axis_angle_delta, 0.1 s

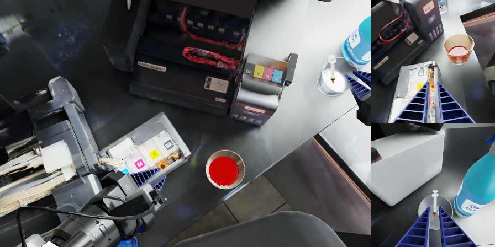R 334 -391 103, 83 23 -50, 27 -96 0, 18. L 253 33 101, 39 -75 -54, -92 -28 -27, 17. Camera 171 6 929, 20 -6 -98, -28 -96 0

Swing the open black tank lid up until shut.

done
